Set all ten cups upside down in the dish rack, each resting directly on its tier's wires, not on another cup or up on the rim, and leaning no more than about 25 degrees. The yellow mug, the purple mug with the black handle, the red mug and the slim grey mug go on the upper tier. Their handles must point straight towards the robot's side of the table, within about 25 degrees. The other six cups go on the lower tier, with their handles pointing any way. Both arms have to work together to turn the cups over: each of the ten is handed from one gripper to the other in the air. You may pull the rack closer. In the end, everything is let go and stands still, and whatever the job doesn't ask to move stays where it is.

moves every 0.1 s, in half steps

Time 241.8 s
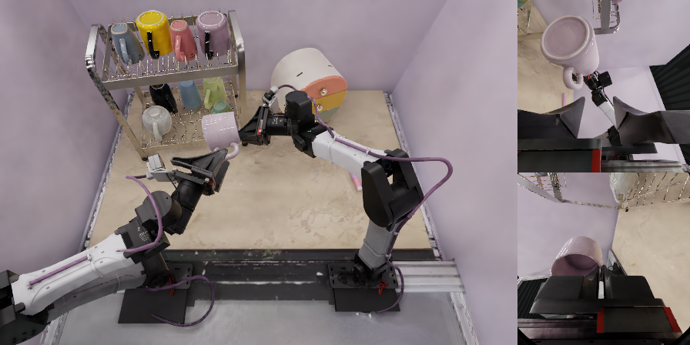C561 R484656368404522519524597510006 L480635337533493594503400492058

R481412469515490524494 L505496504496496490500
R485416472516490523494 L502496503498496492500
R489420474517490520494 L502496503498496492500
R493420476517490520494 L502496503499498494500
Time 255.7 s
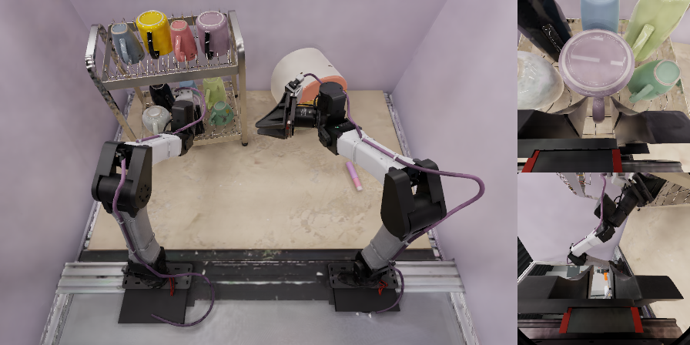C561 R501643367402510515513598517033 L438693411485549586598499518044

L499530479485502502500
L498524482487502501500
L502504473489500502500
L505486462494500501500
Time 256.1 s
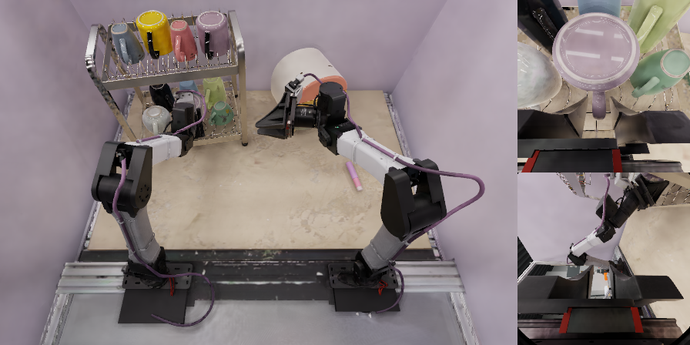C561 R501643367402510515513598517033 L438697408485554583599501517044

L510450435
L516412415
L520394406506498499500
L523398404506496499500
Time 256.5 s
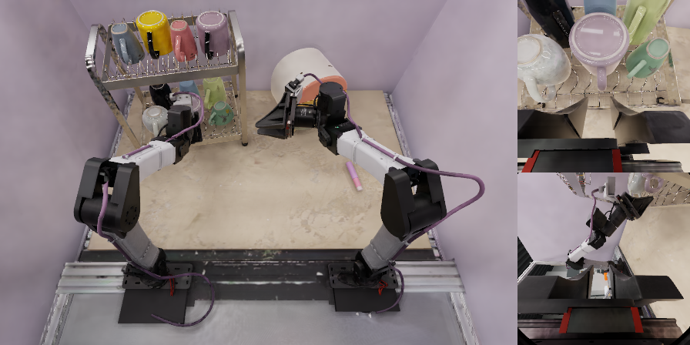C561 R501643367402510515513598517033 L440686396487553584599501514044

L518432407
L510466417495492499500
L506484429493492500500
L502494450493492500500
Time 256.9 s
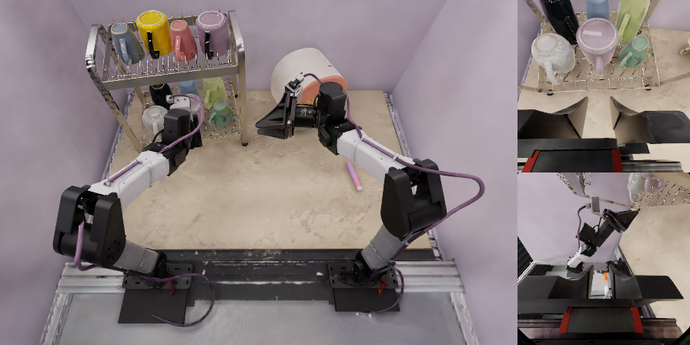C561 R501643367402510515513598517033 L442678385488553584599501514044

L500492458497492499500
L501488464499492498500
L501488464499492498500
L503484470502492499500
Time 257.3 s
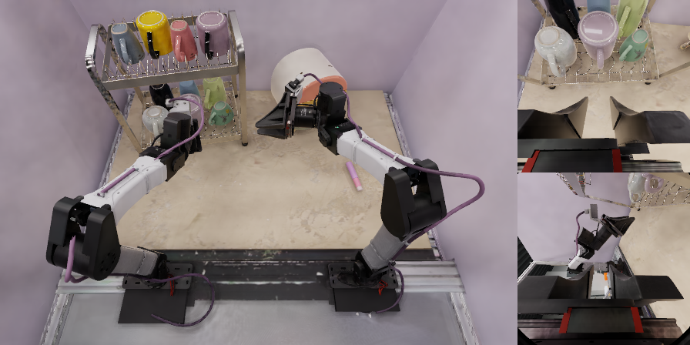C561 R501643367402510515513598517033 L443676379487554583599502514044

L502486476502492499500
L502490476500492500500
L500492477499492498500
L500490477501494497500
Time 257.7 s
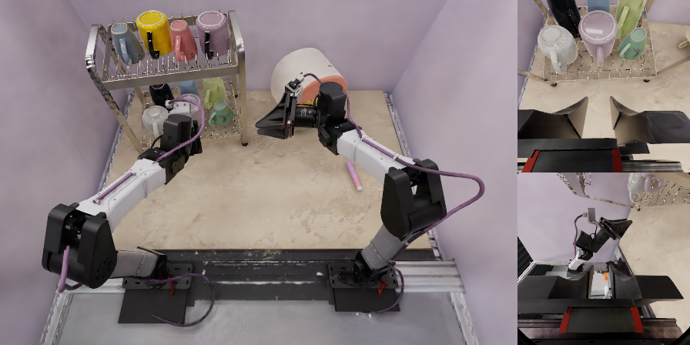C561 R501643367402510515513598517033 L443675376487554583599502514044

L499490479501494497500
L500492484502494499500
L501496490502494499500
L500498493502494499500
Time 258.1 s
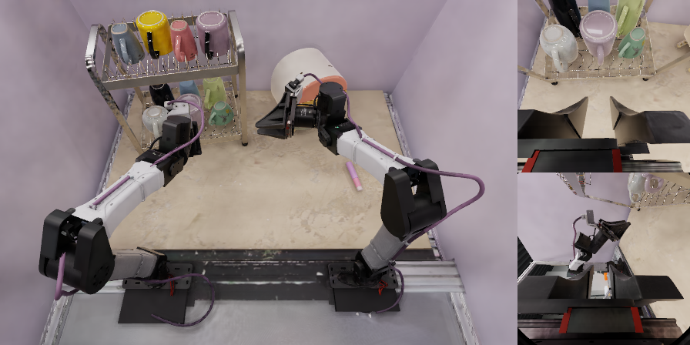C561 R501643367402510515513598517033 L443674375487554583599502514044

L499498494502492499500
L500496496502492499500
L500496496502494499500
L499496498
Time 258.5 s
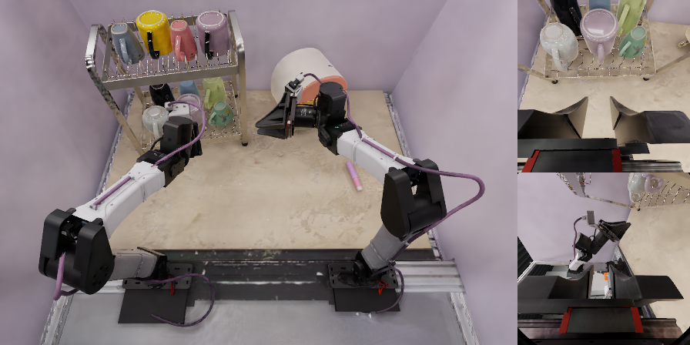C561 R501643367402510515513598517033 L444674374486554583599502515044

L497496499
hold
hold
hold
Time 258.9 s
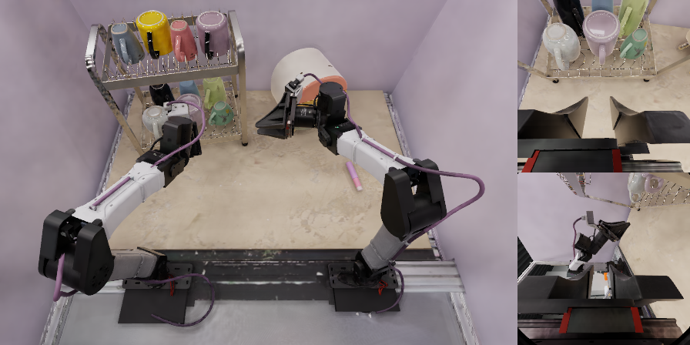C561 R501643367402510515513598517033 L443674374485554583598501517044

hold
hold
hold
hold
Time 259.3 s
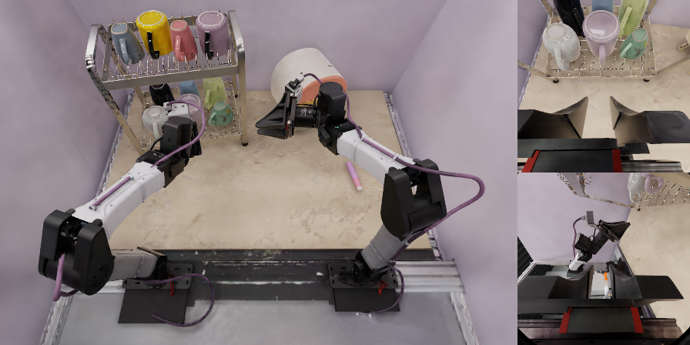C561 R501643367402510515513598517033 L443674374485554583598501517044

hold
hold
hold
hold
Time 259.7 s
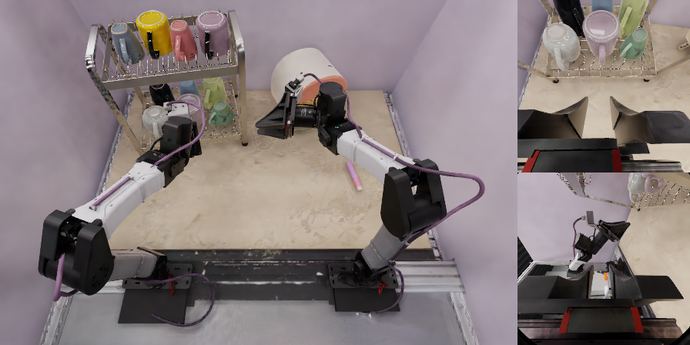C561 R501643367402510515513598517033 L443674374485554583598501517044

hold
hold
hold
hold
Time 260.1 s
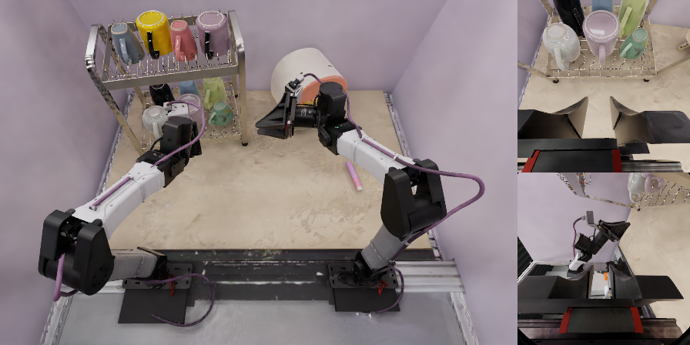C561 R501643367402510515513598517033 L443674374485554583598501517044

done
